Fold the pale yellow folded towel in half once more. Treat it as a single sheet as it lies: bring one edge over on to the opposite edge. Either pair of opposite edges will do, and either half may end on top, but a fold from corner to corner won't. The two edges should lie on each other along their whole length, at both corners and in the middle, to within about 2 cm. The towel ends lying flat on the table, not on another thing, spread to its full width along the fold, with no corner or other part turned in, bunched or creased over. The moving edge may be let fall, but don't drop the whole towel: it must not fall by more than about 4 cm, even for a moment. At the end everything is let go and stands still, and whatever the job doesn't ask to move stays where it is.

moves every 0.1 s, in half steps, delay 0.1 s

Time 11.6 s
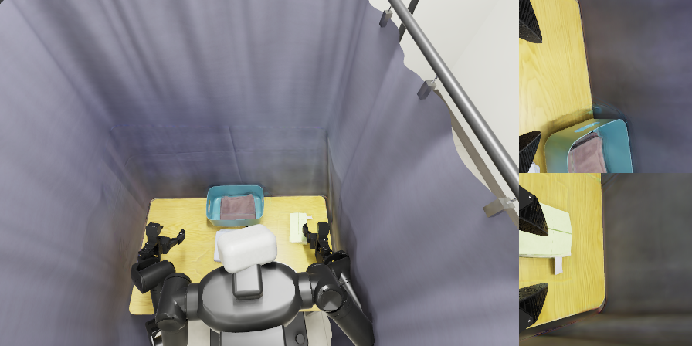C558 R559831381497560580600504501054e591767252 L392804369512561578599501484092e413791252

R500494502
R500494504
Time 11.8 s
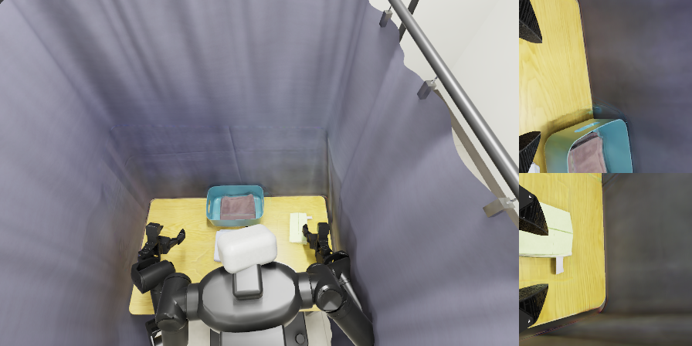C558 R559830381497560580600504501055e591767252 L392804369512561578599501484092e413791252

R500494504
R500496502
R500496502
hold
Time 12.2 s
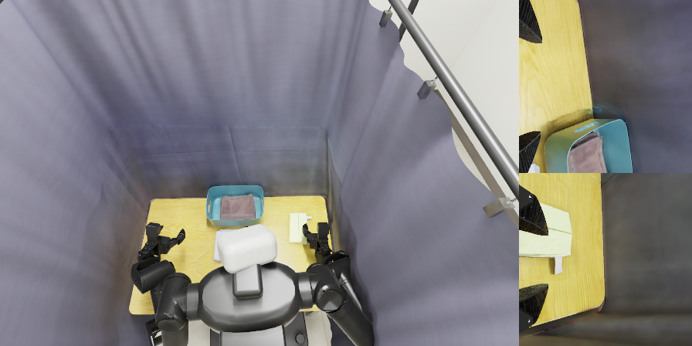C558 R559830381497560580600504501055e591767252 L392804369512561578599501484092e413791252

hold
hold
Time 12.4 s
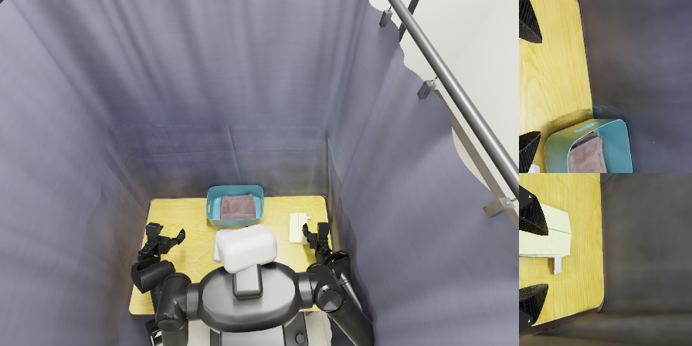C558 R559830381497560580600504501055e591767252 L392804369512561578599501484092e413791252

hold
hold
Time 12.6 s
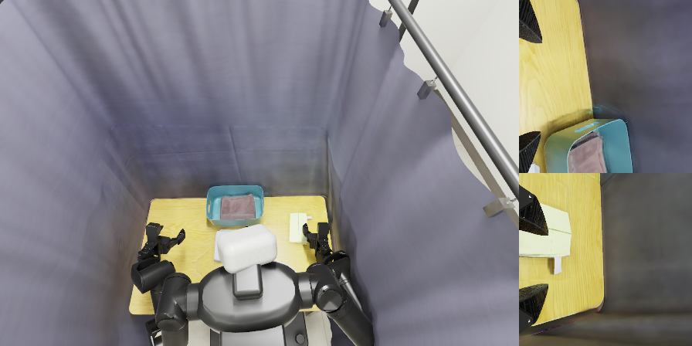C558 R559830381497560580600504501055e591767252 L392804369512561578599501484092e413791252

hold
hold
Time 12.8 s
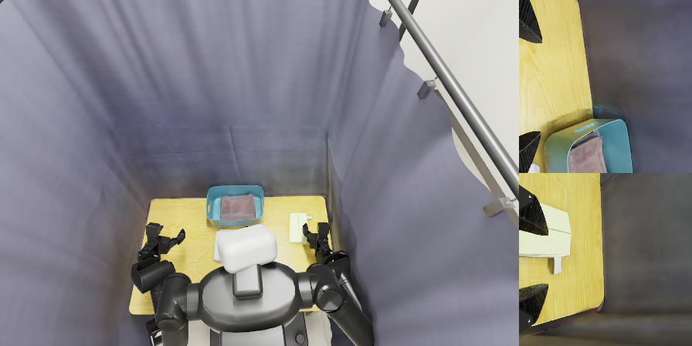C558 R559830381497560580600504501055e591767252 L392804369512561578599501484092e413791252

hold
hold
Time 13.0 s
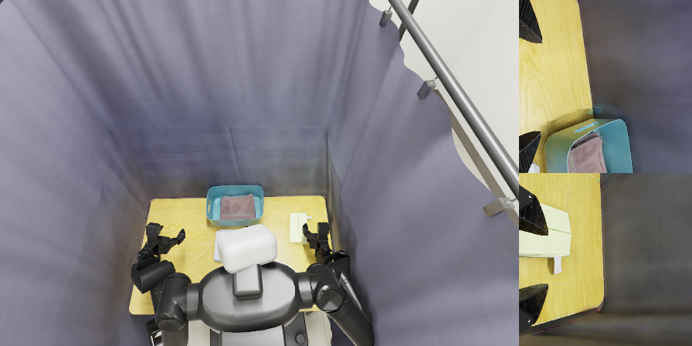C558 R559830381497560580600504501055e591767252 L392804369512561578599501484092e413791252

hold
hold
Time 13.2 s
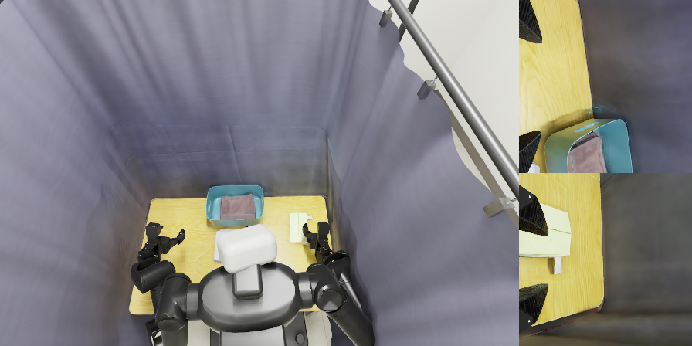C558 R559830381497560580600504501055e591767252 L392804369512561578599501484092e413791252

hold
hold
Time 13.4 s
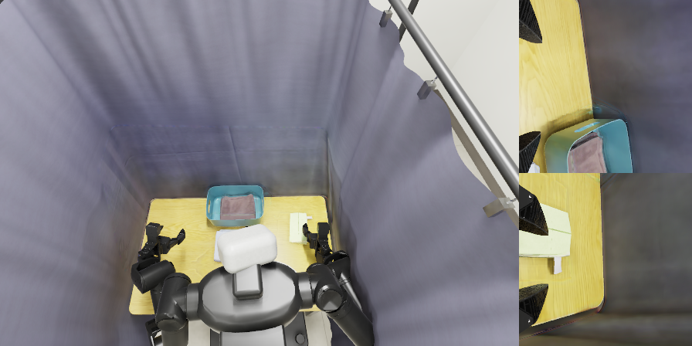C558 R559830381497560580600504501055e591767252 L392804369512561578599501484092e413791252

done
